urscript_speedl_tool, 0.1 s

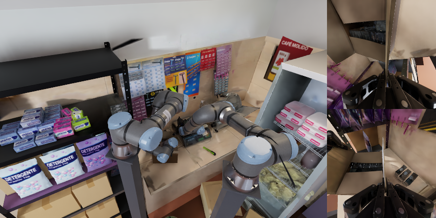R 101 1179 1171, -68 73 -2, 0 3 100, 4. L -83 1181 957, -51 79 35, 0 41 -91, 5. Camera 748, 0 60 80, 100 0 0

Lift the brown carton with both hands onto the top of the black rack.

speedl(in_tool([0.034, -0.006, -0.050, 0.00, 0.00, 0.00]), a=5) # right
rq_move(255) # right
speedl(in_tool([-0.020, -0.023, -0.052, 0.00, 0.00, 0.00]), a=5) # left
rq_move(255) # left
